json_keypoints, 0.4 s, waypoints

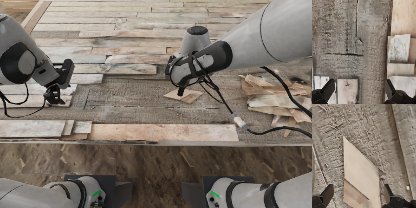R 504 -137 50, -1 -1 -100, 96 -29 -1, 90. L 402 419 142, -3 2 -100, -100 -3 3, 90. Camera 72 4 706, 46 0 -89, 1 -100 0
{"right": {"points": [505.4, -135.8, 170.2, 451.8, -121.4, 50.5, 556.9, -152.7, 50.0]}, "left": {"points": [406.5, 415.8, 261.7, 347.6, 416.8, 143.6, 457.1, 420.6, 140.0]}}

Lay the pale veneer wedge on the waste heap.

{"right": {"points": [507.7, -134.4, 165.9, 453.4, -118.6, 46.7, 558.3, -150.3, 45.1]}, "left": {"points": [406.6, 415.8, 261.6, 347.7, 416.8, 143.5, 457.2, 420.4, 139.9]}}
